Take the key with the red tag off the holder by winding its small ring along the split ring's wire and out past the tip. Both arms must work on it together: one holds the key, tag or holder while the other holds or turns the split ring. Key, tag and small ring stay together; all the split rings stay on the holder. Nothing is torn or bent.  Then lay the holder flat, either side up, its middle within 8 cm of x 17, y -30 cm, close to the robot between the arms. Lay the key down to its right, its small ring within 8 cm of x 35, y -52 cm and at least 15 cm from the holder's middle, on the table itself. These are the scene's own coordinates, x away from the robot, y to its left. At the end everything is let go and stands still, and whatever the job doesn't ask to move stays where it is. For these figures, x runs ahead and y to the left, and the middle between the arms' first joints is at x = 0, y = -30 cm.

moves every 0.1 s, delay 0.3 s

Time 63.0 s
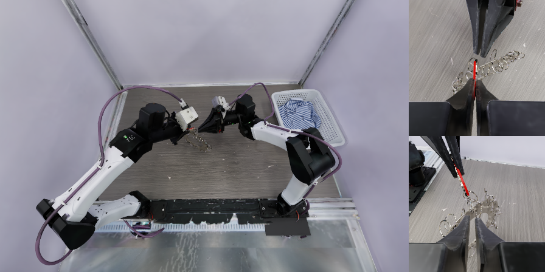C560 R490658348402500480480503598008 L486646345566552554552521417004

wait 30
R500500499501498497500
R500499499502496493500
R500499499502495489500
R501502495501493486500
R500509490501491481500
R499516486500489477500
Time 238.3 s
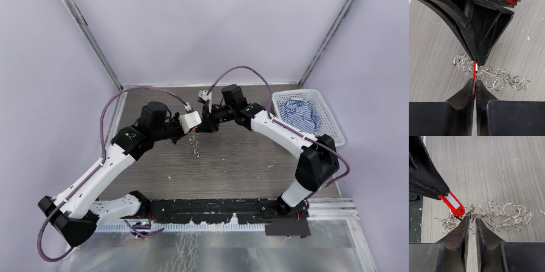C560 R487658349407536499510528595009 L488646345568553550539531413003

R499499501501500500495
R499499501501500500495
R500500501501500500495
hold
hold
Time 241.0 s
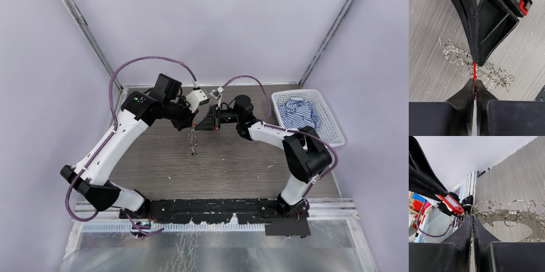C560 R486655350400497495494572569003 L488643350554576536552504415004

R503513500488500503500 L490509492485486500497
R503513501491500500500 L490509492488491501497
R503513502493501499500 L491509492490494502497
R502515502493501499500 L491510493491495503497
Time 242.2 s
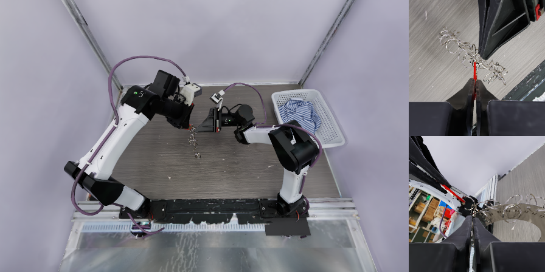C560 R487657348401487492484582555003 L484645351548581533572486432004

R500505504 L499500496
R500505504 L500500496
R500504503 L500500497
R500504503 L500499497
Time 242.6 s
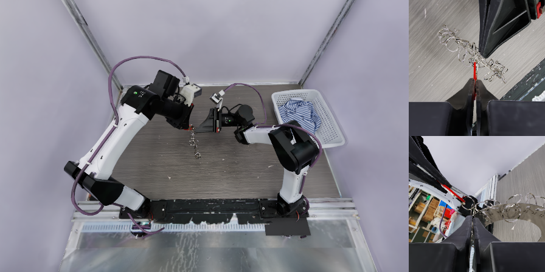C560 R487657348401487492484582555003 L484646350547582533572486432004

R500503503 L500499498
R500502502 L501499498
R500501502 L501499498
L501499498
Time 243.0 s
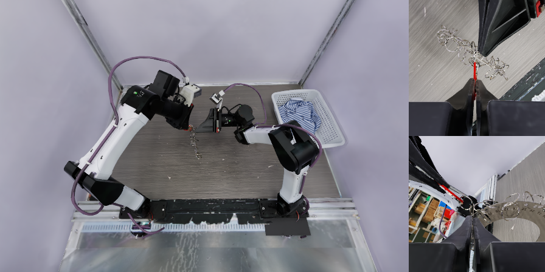C560 R487657349401487492485583554003 L484646350547582532572486432004

hold
hold
L500498500
L500498500
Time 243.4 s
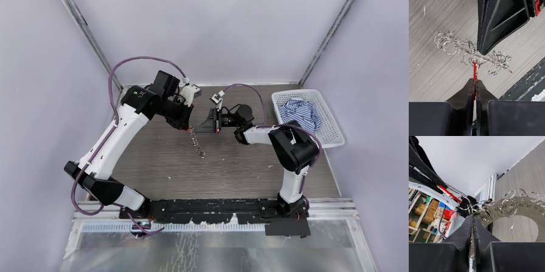C560 R487658349401488493486583554003 L484646350547583532572486432004

L501497500
L501497500
L501497500
L501497500
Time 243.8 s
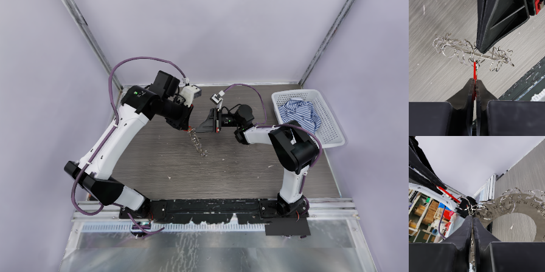C560 R487658349401488494487583554003 L484646350546583532572485432003

L501497500
L501497500
L501498500
L501498500
R500499499501499501490 L500499499497494497497
L499500499494488495497
L499502498490482492497
L499504498488479491497
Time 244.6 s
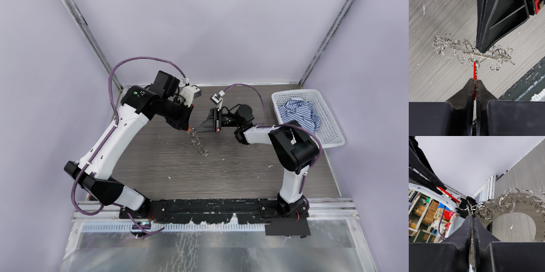C560 R487658349401488494487583554003 L484646350546583532572485432003

L500506497486478491497
L500506497485477491497
L501507496484477491497
L501507495483476490497
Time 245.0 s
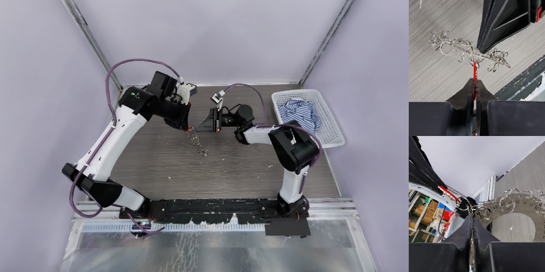C560 R487658349401487494486583555003 L482646350547582533580477444004

L501507495483476490497
L502507494483476489497
L503507494483476489497
R500498501 L503508493482476489497
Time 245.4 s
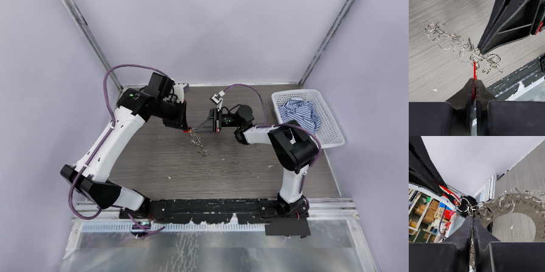C560 R487658349401488493486583554003 L481647350546582534587466463004

R500498502 L504507494486483492497
R500498502 L504506495489490495497
R500498502 L504506496492495497497
R500498502 L503506497494498498497
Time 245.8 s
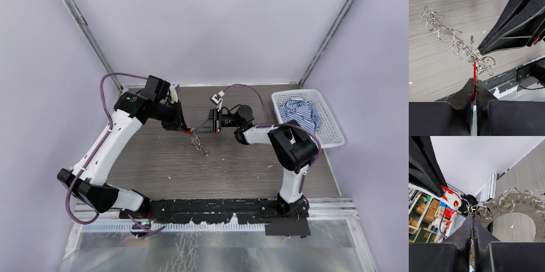C560 R487658349401488492486583553003 L479649349546581535588453492004

R500498502 L503506496495500499497
R500498501 L503506496496500499497
R500498501 L503506496496501499497
R500498502 L502506497496501500497
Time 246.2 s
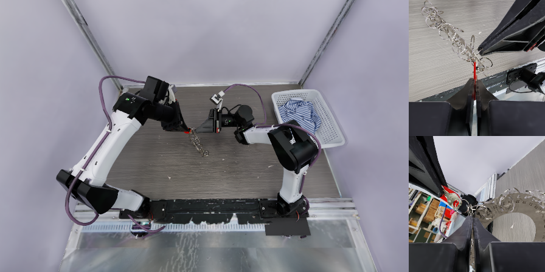C560 R487658349401488492486583554003 L479649349546582535587451500004

R499498501 L502505497497501500497
R499498501 L502504498
R499498501 L502504498
R499498501 L502504498
